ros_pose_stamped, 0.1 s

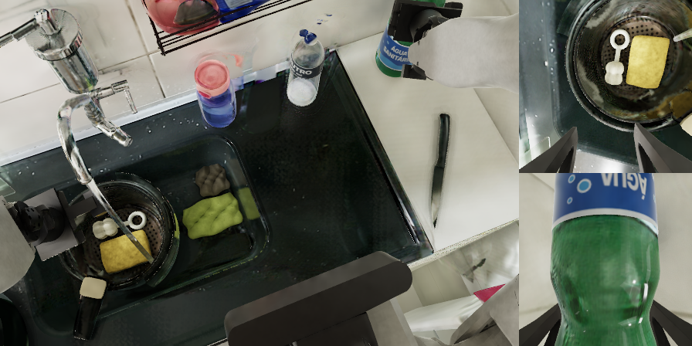R 584 -434 326, 72 -40 -57, 48 88 -1, 71. L 455 307 231, 24 -13 -96, -97 -7 -23, 49. Camera 135 63 1125, 30 -12 -95, -36 -93 0
right_pose: {position: {x: 0.5837, y: -0.4336, z: 0.3258}, orientation: {x: 0.219, y: 0.859, z: -0.118, w: 0.447}}
right_gripper: {position: 0.0714}
left_pose: {position: {x: 0.4553, y: 0.3070, z: 0.2309}, orientation: {x: -0.721, y: 0.680, z: -0.133, w: 0.035}}
left_gripper: {position: 0.0493}

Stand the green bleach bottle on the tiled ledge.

right_pose: {position: {x: 0.5867, y: -0.4324, z: 0.3278}, orientation: {x: 0.217, y: 0.859, z: -0.115, w: 0.449}}
right_gripper: {position: 0.0306}
left_pose: {position: {x: 0.4555, y: 0.3071, z: 0.2309}, orientation: {x: -0.721, y: 0.679, z: -0.133, w: 0.036}}
left_gripper: {position: 0.0499}
